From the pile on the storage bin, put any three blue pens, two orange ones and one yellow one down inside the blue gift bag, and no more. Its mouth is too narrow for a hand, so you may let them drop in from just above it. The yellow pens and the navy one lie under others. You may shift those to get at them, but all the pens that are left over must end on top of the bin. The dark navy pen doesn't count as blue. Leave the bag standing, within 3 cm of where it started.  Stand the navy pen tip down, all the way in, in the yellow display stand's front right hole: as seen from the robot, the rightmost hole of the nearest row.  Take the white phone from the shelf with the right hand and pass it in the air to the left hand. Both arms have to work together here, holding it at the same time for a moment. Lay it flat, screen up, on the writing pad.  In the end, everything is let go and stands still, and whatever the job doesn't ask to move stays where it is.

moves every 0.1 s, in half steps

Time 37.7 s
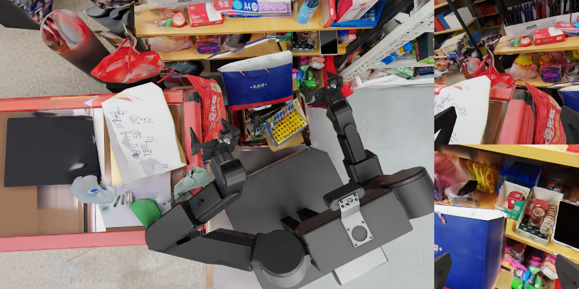C585 R593802345463538585591497541099e652812244 L491739290460532586590530531099e455748205

R522508510502506501500
R540514518503512503500
R574534531503522505500
R595548538503526505500
R612556544503530505500
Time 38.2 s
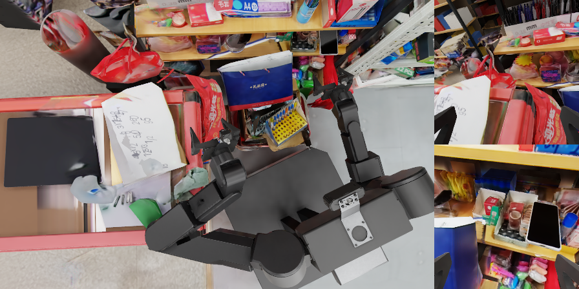C585 R607805352475529592596501526099e653812242 L491739290460532586590530531099e455748205

R619556547503532505500
R616558552503532505500
R607560557503530503500
R558562566500520500500
R514554577500510500500
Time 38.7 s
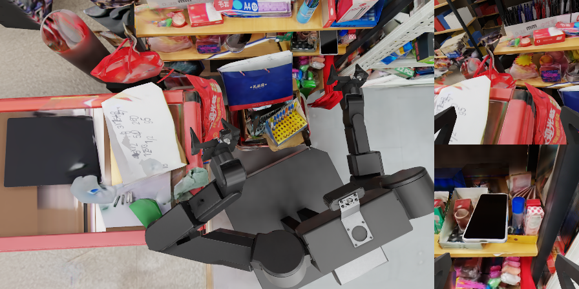C585 R628819364496525597600506503099e652812243 L491739290460532586590530531099e455748205

R486540567
R483536549
R491522527
R499506516
R501494511
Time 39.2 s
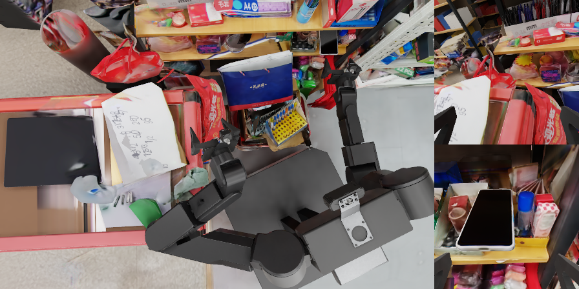C585 R625826371496526596600506502099e648812251 L491739290460532586590530531099e455748205

R502490511
R502490511
R501490511
R503490509
R506494506
R509496505
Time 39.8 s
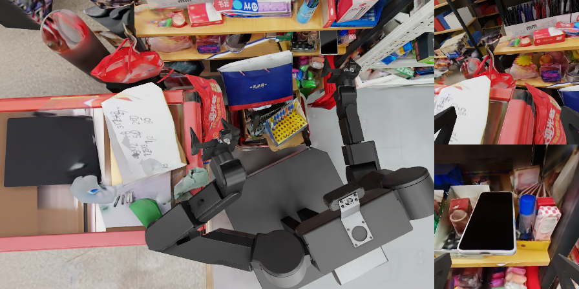C585 R624825372496525597600506502099e648812252 L491739290460532586590530531099e455748205

R506498502
hold
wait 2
R489508515
R475518530501502498500
R465528541
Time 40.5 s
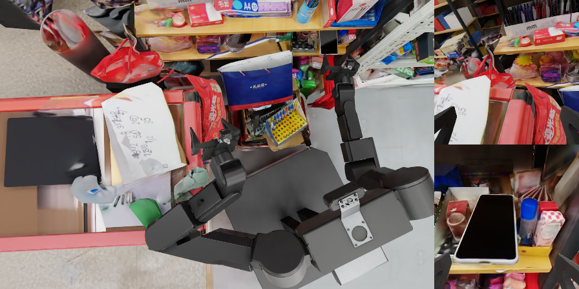C585 R623825376497524597600504502099e647811256 L491739290460532586590530531099e455748205

R462536538498500499500
R470542532
R477540530
R483532530
R489526532
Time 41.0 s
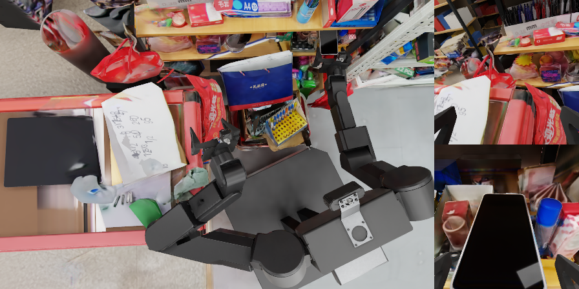C585 R618831385498524597600503502099e643809265 L491739290460532586590530531099e455748205

R494516519497500501460
R500510506497502501460
R501506498497500501460
R499506497499500502460
R501506498499500502460
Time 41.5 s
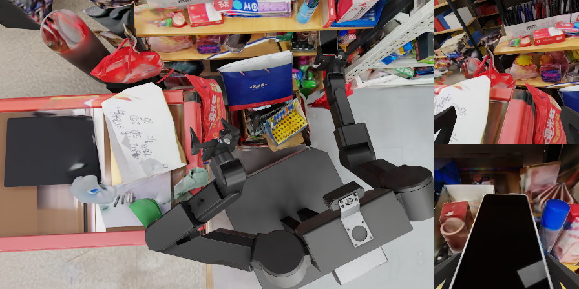C585 R618832387498524597600503502078e642809268 L491739290460532586590530531099e455748205

R501508498497500501460
R500492494
R502478488
R502466475
R504462463
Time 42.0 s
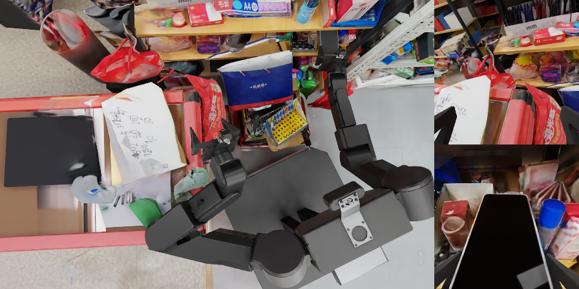C585 R619830385498528596600503501078e643809266 L491739290460532586590530531099e455748205

R503454459506500500490
R501446460508500503490
R496440467508498503490
R494442473508498503490
R493458483508500503490
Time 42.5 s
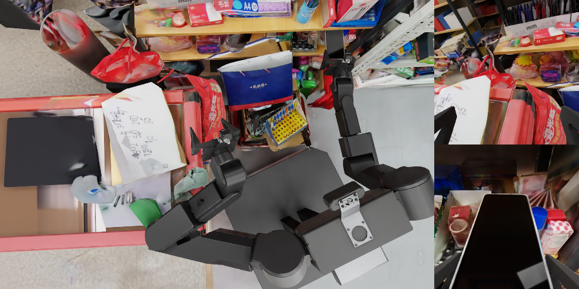C585 R621822379498527596600503501078e646811260 L491739290460532586590530531099e455748205

R493474489506500502490
R491490490
R491492490
R492490491
R492490491
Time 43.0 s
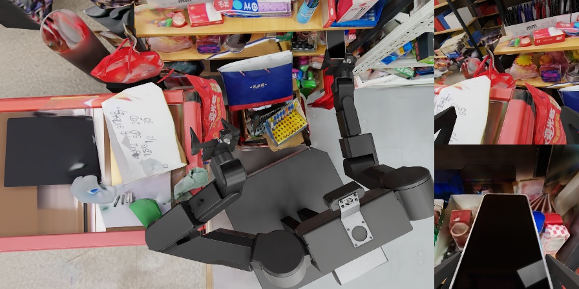C585 R621820379498526597600503501078e646811259 L491739290460532586590530531099e455748205

R490494492
R491498495
R493502496
R495502496
R494502498
R494502498
R494502498
R494502498
R494502498
R494502498
R494502498
R494502498
R494502498
R496500499
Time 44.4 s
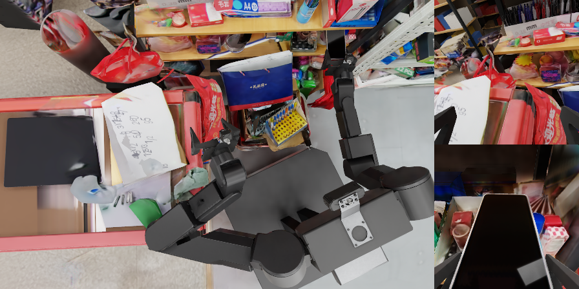C585 R621819378498525597600503502078e646811258 L491739290460532586590530531099e455748205

hold
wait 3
R512486483
R522472465
R530452443503492499490
R528444429504482499490
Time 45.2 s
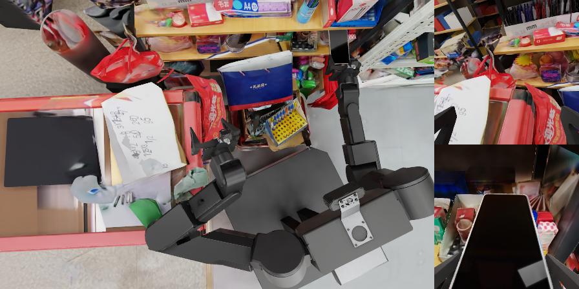C585 R622815369494527596600504506078e650811251 L491739290460532586590530531099e455747205

R514442429509466499490 L511502506494510498500e493476496
R507448437510456495490 L520504509488520498500e491466490
R510450451513450487490 L528496510485530501500
R510448457515450486490 L538498513480538497500
R499454460512450489490 L537488517482540498500
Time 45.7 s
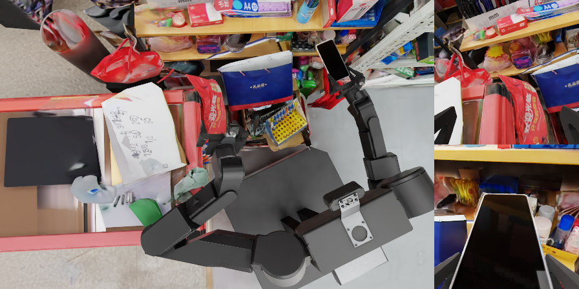C585 R616807352455521587589507545079e669806240 L501744293487549586596529498099e453742204

R491460459510448491490 L533486522482540498500
R486462466510448491490 L523490525480538497500
R481464468510446491490 L524492529478540497500
R473466474508446494490 L525492532479538495500
R475474481504448493490 L530494536479538495500
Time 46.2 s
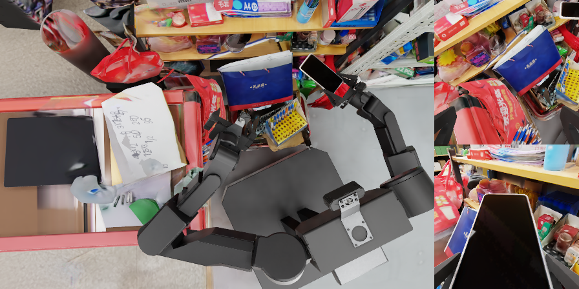C585 R604798338419514557558505581079e685797248 L513745297522567571586521454099e453736207

R472474495504450495490 L537496536477542494500
R468466500508450496490 L535498535475540494500e509472566
R470466502508450496490 L547506541474540495500e516468584
R470470501503450497490 L561514544473542499500
R473472504503454497490 L595522555478538501500
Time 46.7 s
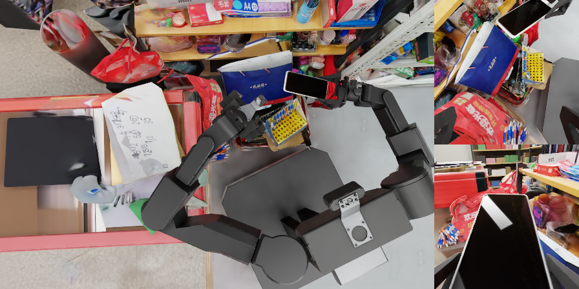C585 R589790330401506513514504599079e686790269 L528747304547579540561504421099e457731226

R475474506506454496490 L614528562484530503500
R475474504503454497490 L627530555490526505500e565470627
R476472509503456497490 L625530555494520506500e570460617
R482476511504458495490 L592546546496512511500
R483480513504462495490 L577564541496508507500
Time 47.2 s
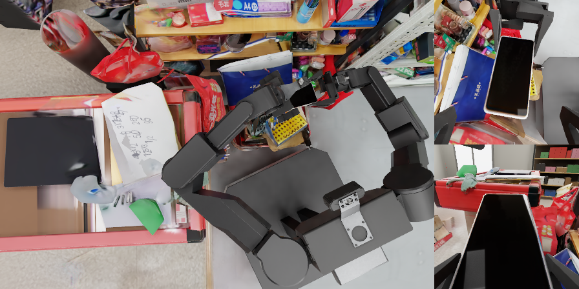C585 R577782323405503467467499595079e676783291 L556754316549583526544502410099e472728253

R489486520501474496490 L547572522495504503500
R491490520499484497490 L527572515
R499498516496494499490 L509544505e508510507
R499498515e501482515 L501520504e503494503
R502496513e503486509 L499506502
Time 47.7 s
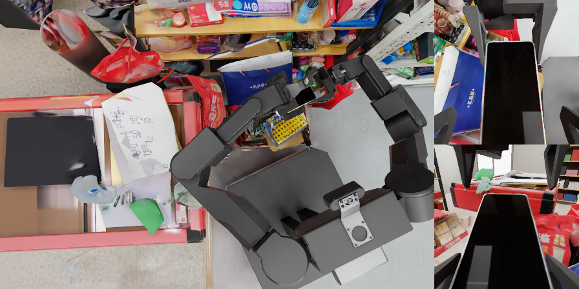C585 R574780323410502456456499590078e671778300 L561766318549584524543500410099e476732258

R506504513 L496496505
R509498516 L497498503
R509498518 L497498503
R509496516 L499498504
R510498514
